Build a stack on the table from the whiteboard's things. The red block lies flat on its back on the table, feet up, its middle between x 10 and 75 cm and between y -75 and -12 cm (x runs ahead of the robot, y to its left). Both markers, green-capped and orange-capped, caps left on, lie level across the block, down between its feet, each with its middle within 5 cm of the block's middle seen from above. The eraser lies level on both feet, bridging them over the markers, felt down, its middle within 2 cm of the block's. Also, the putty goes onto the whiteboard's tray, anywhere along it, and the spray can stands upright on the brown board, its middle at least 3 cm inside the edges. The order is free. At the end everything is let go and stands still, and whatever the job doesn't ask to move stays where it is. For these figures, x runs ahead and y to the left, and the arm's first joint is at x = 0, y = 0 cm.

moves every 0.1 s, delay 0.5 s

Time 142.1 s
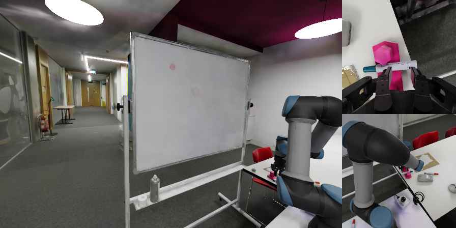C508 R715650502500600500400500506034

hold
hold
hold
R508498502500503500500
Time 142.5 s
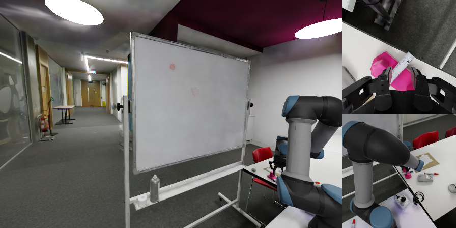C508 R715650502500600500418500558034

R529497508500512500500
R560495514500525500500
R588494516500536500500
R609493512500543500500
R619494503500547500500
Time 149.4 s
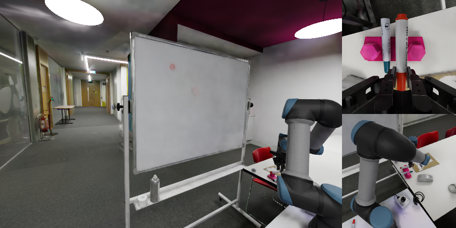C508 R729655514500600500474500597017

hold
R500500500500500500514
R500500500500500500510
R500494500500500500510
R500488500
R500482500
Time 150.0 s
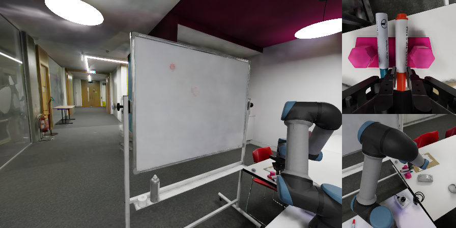C508 R729659514500600500474500597017

R500481501
R500484501
R501486501500500499540
R500486501500500499540
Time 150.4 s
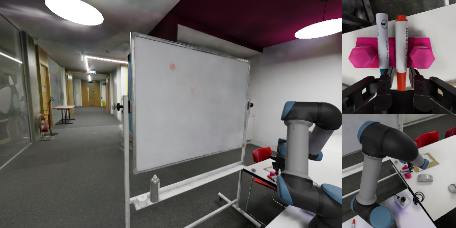C508 R728657514499600500474500597027

R500489502501500499540
R500493502501500500540
R500497501501499500530
R500497501500499500518
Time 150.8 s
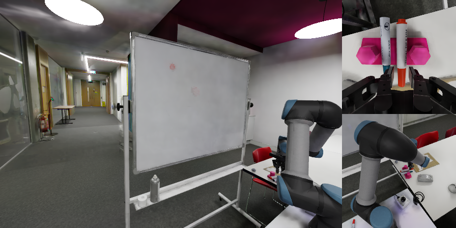C508 R728652514500600499475501597035

R501497501500500500506
R501497501
hold
hold
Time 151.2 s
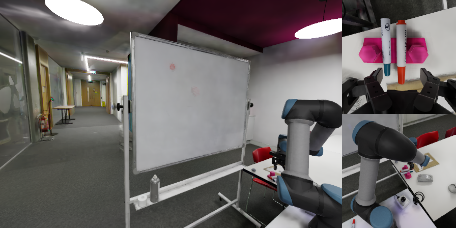C508 R728650514500600500474500597078

hold
hold
R512499494500503500500
R543498477500510500500
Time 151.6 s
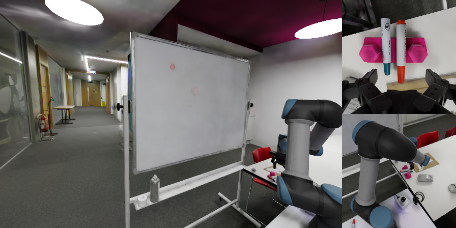C508 R728650514500600499474500597084

R578497454500518500500
R596496435500524500500
R588496431500523500500
R560497447500517500500
R528499474500508500500
R507500493
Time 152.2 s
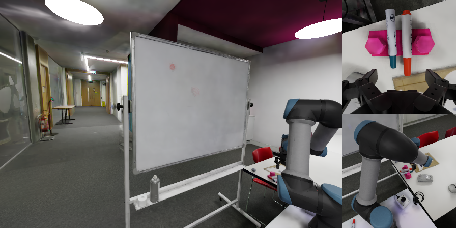C508 R742649507500600500485500599084

hold
hold
hold
R499513500
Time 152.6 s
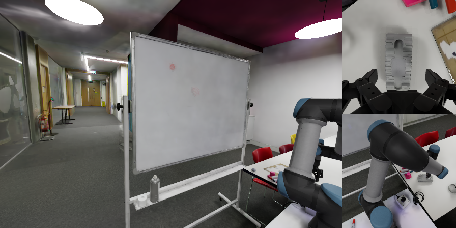C508 R767648488500600500507500600084

R498536500
R496546500
R496531500
R497511500
R499502500
R499502500
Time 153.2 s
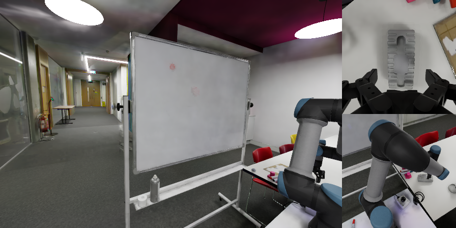C508 R767652488500600500508500600084

hold
hold
hold
R500500500500500500460
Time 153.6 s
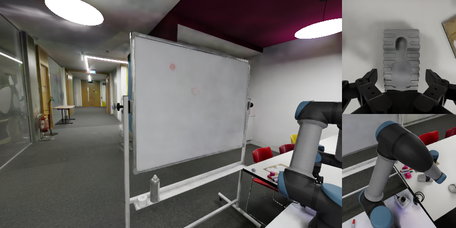C508 R766660488500600500508500600084

R500500500500500500460
R500499500500500500460
R500499500500500500460
R500494500500500500460
R500488500500500500460
R500484500500492499460
R501483501501483499490
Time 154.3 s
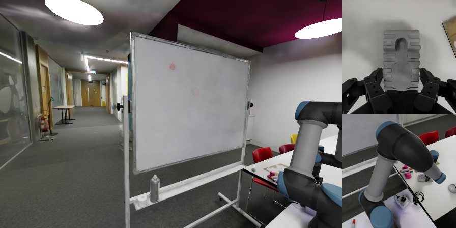C508 R766660488500600500508500600052

R501482501501477499490
R501482501501477500490
R502487500500464500490
R502493501500450500490
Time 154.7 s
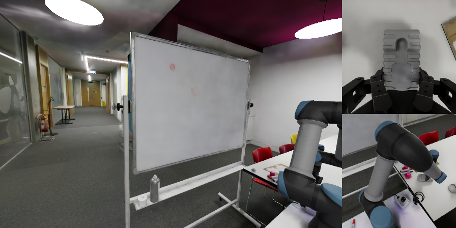C508 R766657488499600499506501600051

R502496500501440499490
R502497501501440499490
R502497500501463499490
R502498500500485500490
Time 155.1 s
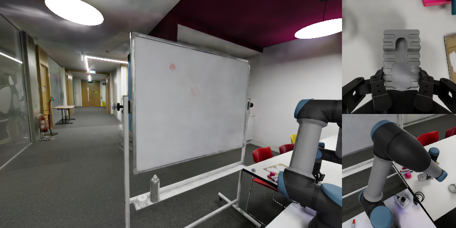C508 R765653488499600500474500596051

R501498500
R501498500
R501498500
R502498500
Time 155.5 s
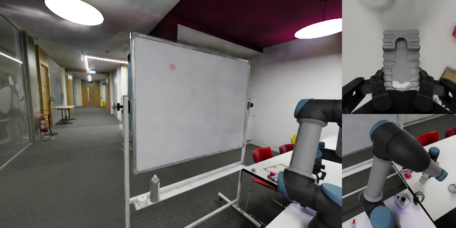C508 R766652488500600500417500555052

hold
hold
hold
hold
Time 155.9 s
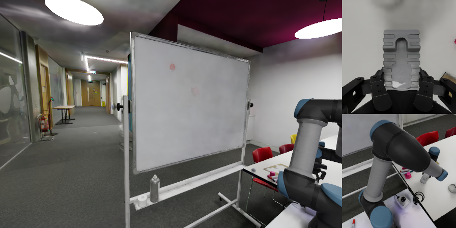C508 R766652488500600500417500556052

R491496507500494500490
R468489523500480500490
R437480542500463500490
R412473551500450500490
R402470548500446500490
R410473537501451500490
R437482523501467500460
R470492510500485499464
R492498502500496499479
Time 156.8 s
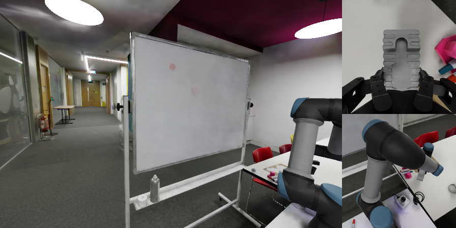C508 R742645502500600499401500512049

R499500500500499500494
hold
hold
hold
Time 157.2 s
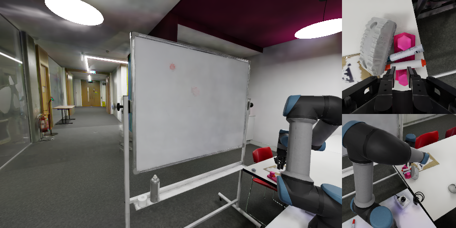C508 R722638509500600500403500475004

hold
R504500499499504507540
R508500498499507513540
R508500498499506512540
